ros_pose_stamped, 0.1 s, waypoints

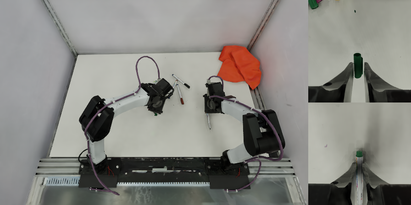R 304 -254 21, 48 1 -88, 1 -100 0, 10. L 278 26 62, 32 -14 -94, -36 -93 1, 13. Camera -165 10 949, 49 3 -87, 1 -100 -3
right_pose: {position: {x: 0.3038, y: -0.2537, z: 0.0214}, orientation: {x: -0.968, y: -0.003, z: -0.250, w: 0.002}}
right_gripper: {position: 0.0095}
left_pose: {position: {x: 0.2782, y: 0.0259, z: 0.0624}, orientation: {x: 0.968, y: -0.179, z: 0.172, w: 0.039}}
left_gripper: {position: 0.0126}

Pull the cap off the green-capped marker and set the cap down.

right_pose: {position: {x: 0.3033, y: -0.2533, z: 0.0218}, orientation: {x: -0.969, y: 0.000, z: -0.248, w: -0.001}}
right_gripper: {position: 0.0000}
left_pose: {position: {x: 0.2827, y: 0.0514, z: 0.0767}, orientation: {x: 0.968, y: -0.180, z: 0.169, w: 0.037}}
left_gripper: {position: 0.0000}
